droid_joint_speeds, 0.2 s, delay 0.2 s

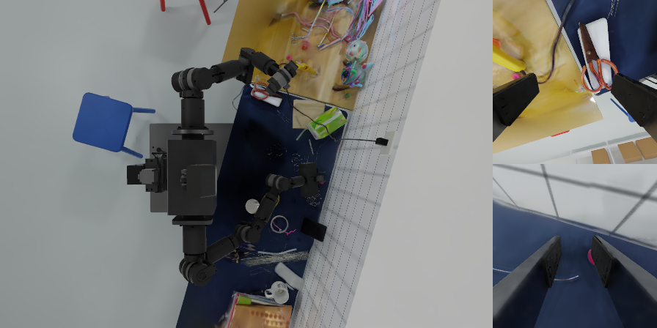R joints 152 -112 -2 37 21 -56 -103, 599 -31 23, 71 6 -70, 9 -100 0, 34. L joints -127 -69 117 -113 -50 137 -6, 361 419 128, -8 2 -100, -68 -73 4, 86. Camera 176 91 1990, 2 -3 -100, 100 -1 2

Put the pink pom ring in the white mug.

[0.04, 0.04, 0.05, 0.12, 0.01, -0.09, -0.02, 0.61, 0.00, 0.00, 0.00, 0.00, 0.00, 0.00, 0.00, 0.00]
